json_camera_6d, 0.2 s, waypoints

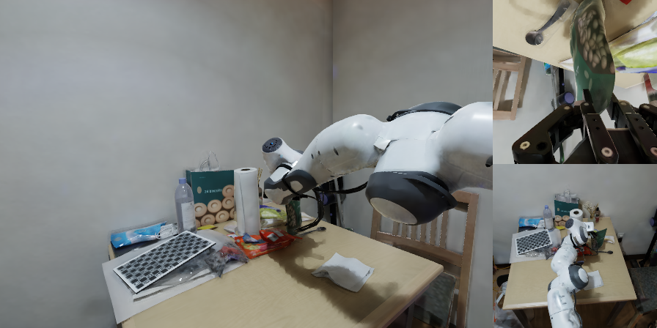R 189 135 1023, 32 57 75, -92 -1 40, 23. Camera 474, -5 -99 -15
{"arm": {"position": [0.189, 0.135, 1.023], "rotation": [-0.237, 0.819, -0.523, -0.918, -0.012, 0.396], "gripper": 0.023}}

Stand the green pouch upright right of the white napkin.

{"arm": {"position": [0.184, 0.112, 1.020], "rotation": [-0.231, 0.818, -0.526, -0.921, -0.009, 0.390], "gripper": 0.000}}
